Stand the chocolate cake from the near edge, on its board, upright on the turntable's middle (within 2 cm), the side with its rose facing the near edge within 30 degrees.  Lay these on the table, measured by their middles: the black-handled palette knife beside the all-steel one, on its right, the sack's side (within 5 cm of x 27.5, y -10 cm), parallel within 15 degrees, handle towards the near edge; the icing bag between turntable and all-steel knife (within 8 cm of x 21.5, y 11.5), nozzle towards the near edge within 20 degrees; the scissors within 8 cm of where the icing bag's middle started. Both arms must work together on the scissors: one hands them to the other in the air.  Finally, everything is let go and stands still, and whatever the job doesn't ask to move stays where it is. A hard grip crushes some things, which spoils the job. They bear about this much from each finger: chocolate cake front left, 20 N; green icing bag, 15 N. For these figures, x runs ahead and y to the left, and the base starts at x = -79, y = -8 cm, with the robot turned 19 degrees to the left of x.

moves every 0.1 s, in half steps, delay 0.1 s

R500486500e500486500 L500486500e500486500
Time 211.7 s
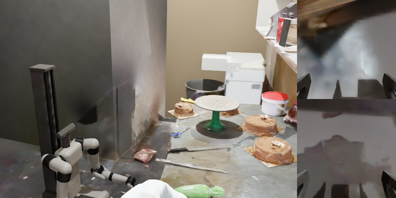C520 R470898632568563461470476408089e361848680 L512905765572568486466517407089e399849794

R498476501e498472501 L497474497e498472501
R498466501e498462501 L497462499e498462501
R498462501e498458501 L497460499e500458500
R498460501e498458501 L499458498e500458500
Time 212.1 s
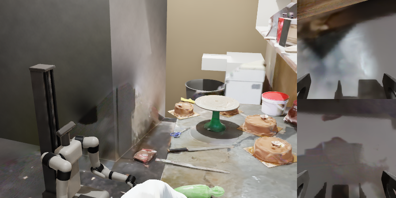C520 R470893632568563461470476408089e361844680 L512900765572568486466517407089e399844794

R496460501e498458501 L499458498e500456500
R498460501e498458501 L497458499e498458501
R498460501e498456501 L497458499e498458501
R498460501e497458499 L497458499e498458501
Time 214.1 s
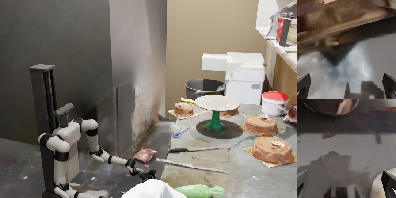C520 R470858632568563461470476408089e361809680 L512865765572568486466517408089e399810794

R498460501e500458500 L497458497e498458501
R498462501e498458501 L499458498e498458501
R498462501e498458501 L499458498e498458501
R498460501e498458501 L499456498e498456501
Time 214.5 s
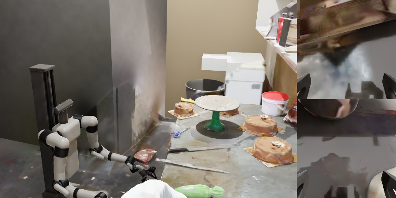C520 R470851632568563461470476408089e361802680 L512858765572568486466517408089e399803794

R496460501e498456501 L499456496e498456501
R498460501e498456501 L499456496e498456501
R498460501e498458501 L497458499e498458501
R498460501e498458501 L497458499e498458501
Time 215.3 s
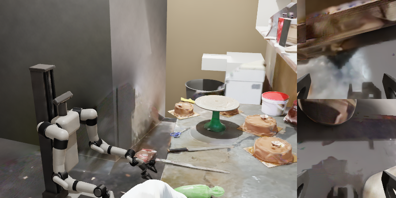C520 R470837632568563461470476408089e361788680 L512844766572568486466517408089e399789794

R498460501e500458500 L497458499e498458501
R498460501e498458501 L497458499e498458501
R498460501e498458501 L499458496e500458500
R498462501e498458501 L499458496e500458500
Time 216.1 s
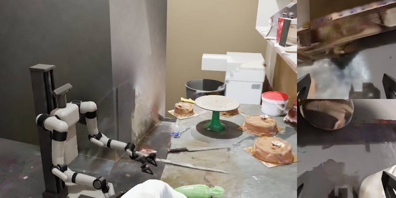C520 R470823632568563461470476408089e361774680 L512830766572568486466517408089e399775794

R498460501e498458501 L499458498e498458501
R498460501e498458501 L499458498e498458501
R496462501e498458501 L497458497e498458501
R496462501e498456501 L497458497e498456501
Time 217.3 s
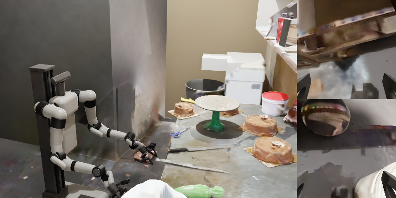C520 R470802632568563461470476408089e361753680 L512809766572568486466517408089e399754794

R497472499e498470501 L499468498e498470501
R498486501e498484501 L499484498e500482500
R498496501e498492501 L499492498e500492500
Re498496501 Le498494501
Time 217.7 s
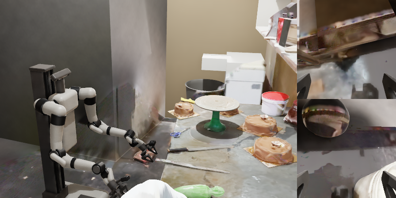C520 R470799632568563461470476408089e361749680 L512806766572568486466517408089e399750794

Re498496501 Le500496500
Re498496501 Le500496500
hold
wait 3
R496476499501498496461 L499474503497500497460
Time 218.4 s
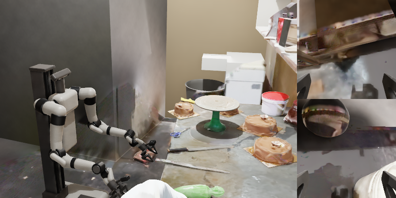C520 R470799632568563461470476408089e360749680 L513805765572568486466517407089e399750794

R493454498501498491461 L498450505494502494460
R487426494504496486476 L497420510492502488465
R481414494505494483500 L492406520491502486485
R478404493504494482500 L491396516488504483500
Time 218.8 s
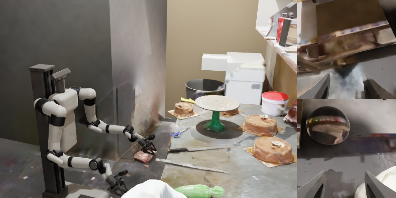C520 R469783631575556464470480407049e355750679 L513789765577560481466514407039e395751798

R480404496504494482500 L491396516488504485500
R479402495504494482500 L491398516488502485500
R480402496504494482500 L492394513487502486500
R482402496504494482500 L491394512487504486500
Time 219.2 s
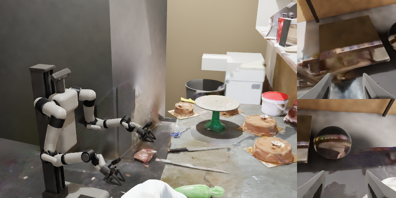C520 R465761630583545468471487405049e348750677 L511766768584548474466508406039e391752802

R482402498506494481500 L491392512488504483500
R482400496505494479500 L491392512488504483500
R482398496505494479500 L493394511487504486500
R484404497504494482500 L495396510487502486500
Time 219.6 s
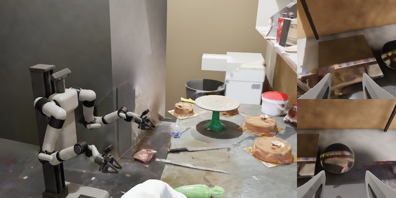C520 R461740629590534473474494404049e346750677 L510743771588536468464504407039e390752803

R487406498504494482500 L496394508486502484500
R491426499505496485500 L498410505489502487500
R493440498502496489500 L498434505492502490500
R498472501502498493500 L501468502496502495500e509492507
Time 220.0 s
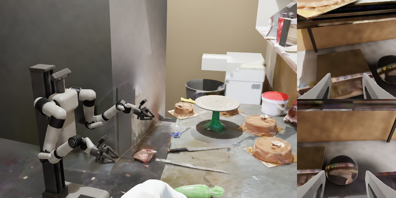C520 R458726628594525477477499403049e347750677 L509726772590525464463500407039e392751802

R499490498 L501488502e505494509
L503496503
L504498505
L504498505
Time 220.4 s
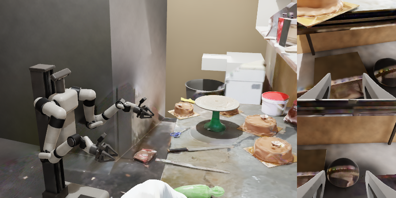C520 R458725628594524477476499403049e348750677 L508725771589524463462499408039e393751803

L502498506
L502498506
L501496504
L503498501
hold
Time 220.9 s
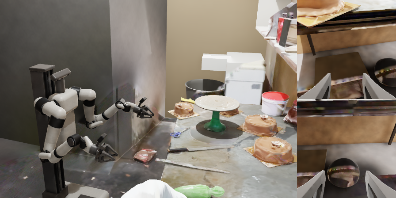C520 R458725628594524477476500403049e348749677 L509725772590524463462500407039e393750803

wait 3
R500484500e500484500 L500484500e500484500
R500470500e500470500 L500470500e500470500
R500460500e499460498 L500460500e500460500
R500458500e499458498 L500458500e500458500
R500458500e500456500 L500456500e500458500
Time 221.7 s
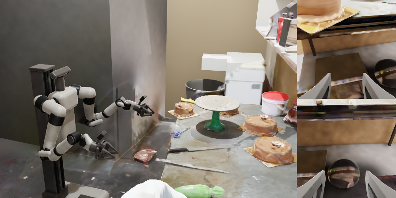C520 R458719628594524477476500403049e348745677 L509720772590524463462500407039e393746803

R500458500e500456500 L500456500e500456500
R500456500e499456498 L499456498e500456500
R500456500e499456498 L500456500e500458500
R500458500e500456500 L500456500e500458500
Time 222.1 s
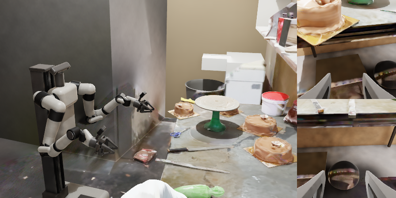C520 R458712628594524477476500403049e348738677 L509713772590524463462500407039e393739803

R500456500e500456500 L500458500e500458500
R500456500e499456498 L499456498e500456500
R500456500e499456498 L499456498e500456500
R500458500e500456500 L500458500e500458500
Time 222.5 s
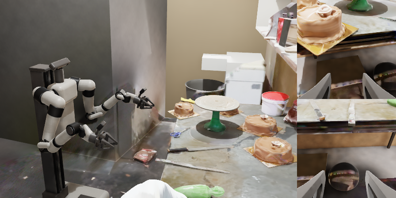C520 R458705628594524477476500403049e348731677 L509705772590524463462500407039e393732803

R501458502e500456500 L500458500e500458500
R500456500e499456498 L499458498e500458500
R500456500e499456498 L499456498e500456500
R500456500e500456500 L500456500e500456500
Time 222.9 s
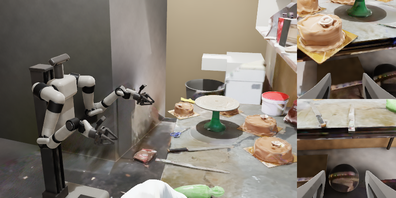C520 R458698628594524477477500403049e348724677 L509699772590524463462500407039e393725803

R500458500e500456500 L500458500e500456500
R500458500e499456498 L499458498e500458500
R500458500e499456498 L499458498e500458500
R500456500e500456500 L500458500e500458500
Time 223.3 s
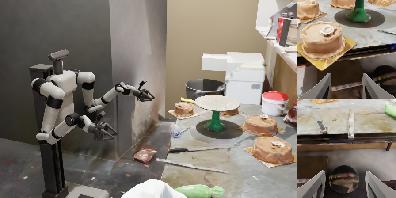C520 R458691628594524477477500403049e348717677 L509691772590524463462500407039e393718803

R500456500e500456500 L500456500e500456500
R500456500e500456500 L500458500e500456500
R500456500e500456500 L500458500e499458498
R500458500e499456498 L499458498e499458498
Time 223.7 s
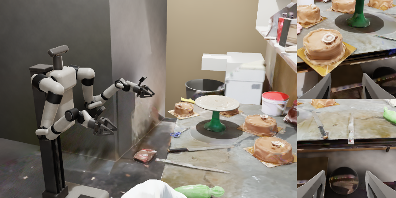C520 R458684628594524477477500403049e348710677 L509684772590524463462500407039e393711803

R500458500e499456498 L500458500e500458500
R500458500e500456500 L499458498e500458500
R500456500e500456500 L499458498e500458500
R500456500e499456498 L498456501e500456500
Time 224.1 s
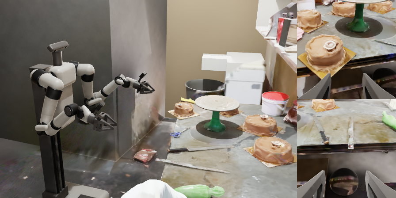C520 R458677628594524477477500403049e348703677 L509677772590524464462500407039e393704803

R500466500e499466498 L499468498e499466498
R498482501e500480500 L499482498e499480498
R497494499e500490500 L497492499e499492498
Re498494501 Le497494499
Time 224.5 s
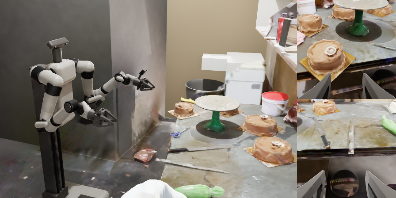C520 R458673628595523478477500403049e348699677 L509673772590524463462500407039e393700803

Re500494500 Le497496499
Re500494500 Le497496499
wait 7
B504497498
B508495497
B513492496
B515490497
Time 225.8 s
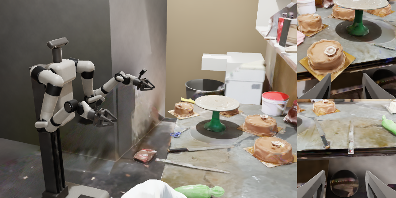C520 R459673627595523477477500403049e349699675 L510673771590524463462500407039e394700802

B517490496
B517489496
B517490496
B517489497
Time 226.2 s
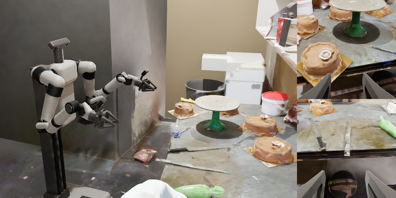C520 R461673623594523477476500403049e352699672 L513673766590524463461500408039e398700798

B516489497
B516489496
B516490496
B517490496
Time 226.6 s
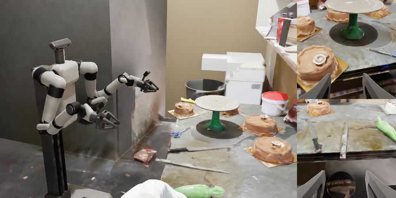C520 R463673618594523476475500403049e354699668 L516673761589524462461500408039e401700793

B517490496
B517489497
B517489497
B516489496
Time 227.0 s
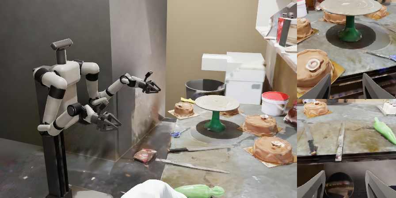C520 R466673613594523475474500403049e357699664 L520673756589524461460500408039e405700789

B516490496
B516490496
B517490496
B517489497
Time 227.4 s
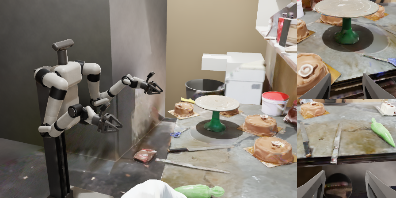C520 R468673609594523474474500404049e359699660 L523673751589524460459500409039e408700785

B517489497
B517489496
B517489496
B517490496
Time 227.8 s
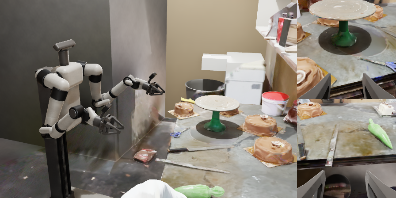C520 R470673604594523474473500404049e362699657 L526673745588524460459500409039e412700781

B517490496
B516490496
B516489496
B516489497
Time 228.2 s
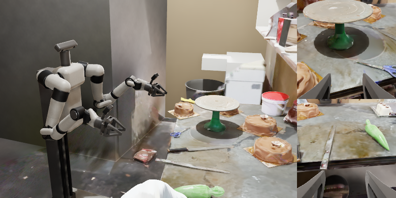C520 R472673599593523473472500404049e364699653 L529673740588524459458500409039e415700777

B517489497
B517490496
B517490496
B517490496
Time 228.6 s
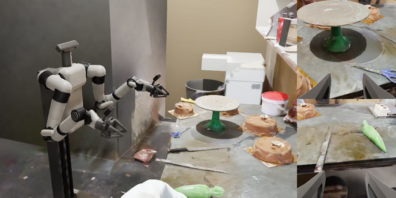C520 R474673594593523472471500404049e367699649 L532673735588524458457500410039e419700772

B516489496
B516489497
B516489497
B517490496
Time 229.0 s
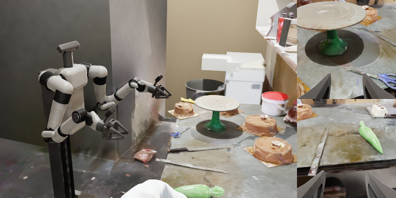C520 R476673590593523471471500404049e369699645 L535673730587524458456500410039e422700768

B517490496
B517490496
B517490496
B517489496
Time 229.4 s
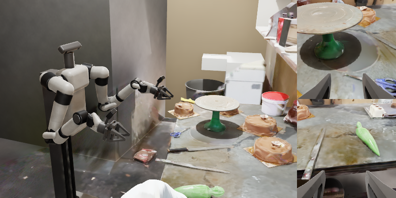C520 R478673585593523471470500405049e372699641 L539673725587524457456500410039e425700764

B517489496
B517489497
B517490497
B516490496
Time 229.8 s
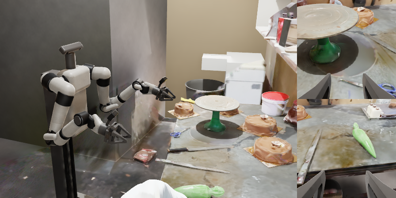C520 R480673580592523470469500405049e374699637 L542673719587524456455500411039e429700759

B512492497
B508495499
B504497499
hold
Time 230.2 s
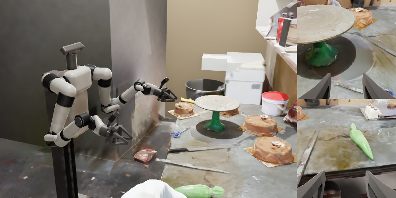C520 R481673577592523469469500405049e375699635 L543673716586524456455500411039e431700757

hold
hold
L492508517511500495485
L484516533523500488485
L475532562540500478493
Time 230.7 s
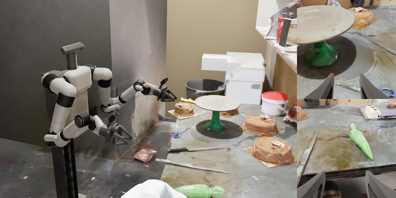C520 R481673577592523469469500405049e375699634 L542674719588523458455508411023e427699762

L466544576549502473500
L460552582557502475500
L457554581558504474500e413456590
L458552578559504471500e413464559
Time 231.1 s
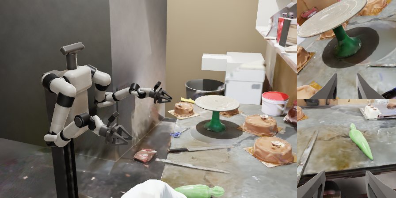C520 R481673577592523469468500405049e375699634 L535680735592517465461550423023e412694778

L457560581558502474500
L458560587557502475500
L458554587556502473500
L458556587558500472500
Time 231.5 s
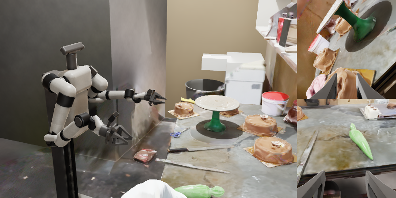C520 R481673577592523469468500405049e375699634 L527690752595511470475583451023e397689786

L459554584558502472500e450494496
L462548581554502474500e460504483
L463542584548498474500
L470532566537500481500
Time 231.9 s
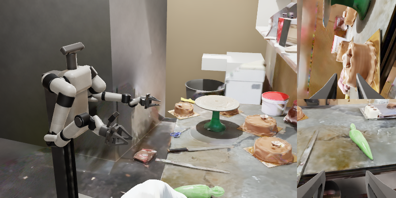C520 R481673577592523469468500405049e375699634 L519699768596502472494599488023e389687786

L477526546527502488500e489512481
L489508518514502492500e495518478
L499498513
L502496504
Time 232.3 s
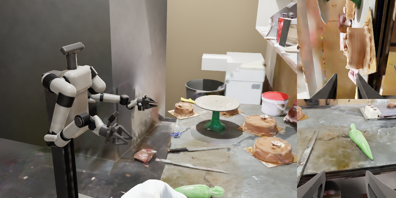C520 R481673577592523469468500405049e375699634 L516703774596500471500600500023e387688785

L502498504
L502500504
L502498504
L502498504
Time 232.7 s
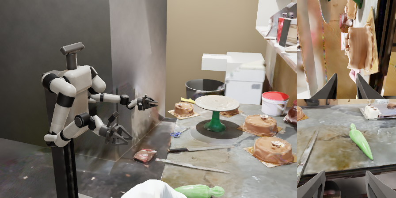C520 R481673577592523469468500405049e375699634 L516702774596500471500600500023e387688784

hold
hold
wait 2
L512514508
L522530514
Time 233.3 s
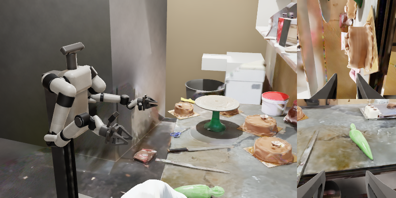C520 R481673577592523469468500405049e375699634 L517703776596499472501600500023e389689784

L533544516e542526481
L540546515500500500500e551532473
L530526513
L531526510
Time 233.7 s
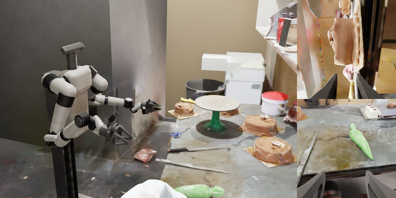C520 R481673577592523469468500405049e375699634 L524713779596501473499600501023e397693781

L539538513e557518476
L531530510e543522470
L536504497
L540504486
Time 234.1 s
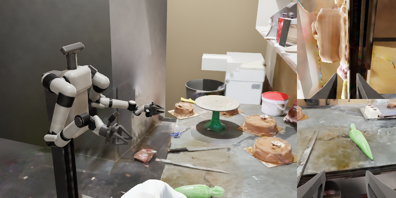C520 R481673577592523469468500405049e375699634 L530718782596500473500600501023e406695778

L531502491
L527496492e527510477
L527498492e527512472
L526498489
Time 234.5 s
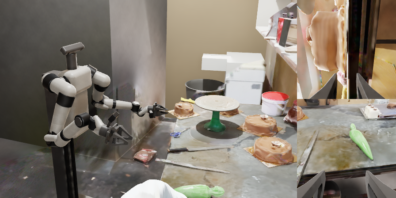C520 R481673577592523469469500405049e375699634 L536719779596500472500600500023e412696776

L521496493
L516500493
L514504492e513506481
L514502492e514508478
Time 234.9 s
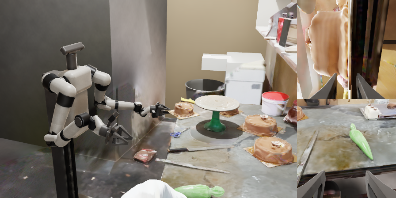C520 R481673577592523469469500405049e375699634 L540719778596500472500600501023e416697773

L515500493
L514498498
L509498496
L503500497501500502495
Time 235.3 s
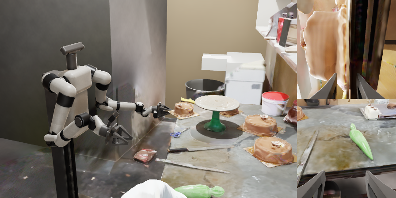C520 R481673577592523469469500405049e375699634 L543718778596499473501600500023e419698771

L500502496501500502495e501504488
L500502496501500502493e501504488
L501498497498500501493
L500496500500500500493
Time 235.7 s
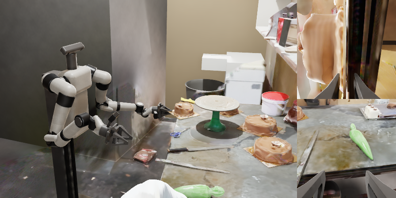C520 R481673577592523469469500405049e375699634 L543720777596500473500600500013e419698770

L500496500500500500495
L500498500500500500495
hold
hold
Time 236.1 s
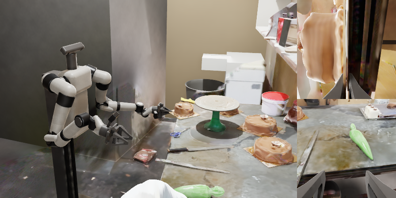C520 R481673577592523469469500405049e375699634 L543719778596500473500600500003e419698770

hold
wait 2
L500498500500500500496
hold
hold
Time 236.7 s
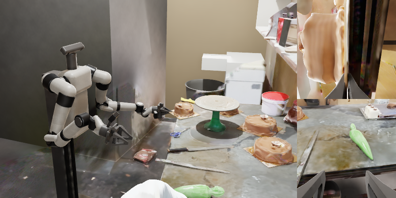C520 R481673577592523469469500405049e375699634 L543719777596500473500600500002e419699770

hold
hold
L500500500500500500506
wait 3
L500486500
L500472500
L500464500
L501458497
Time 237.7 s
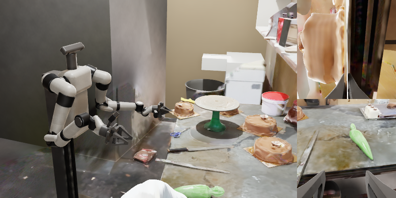C520 R481673577592523469469500405049e375699634 L543718778596503473497600501002e418699770

L505440496498502496500
L506420495498504495500
L509398491499506492500e503498497
L512386488499506492500e505496498
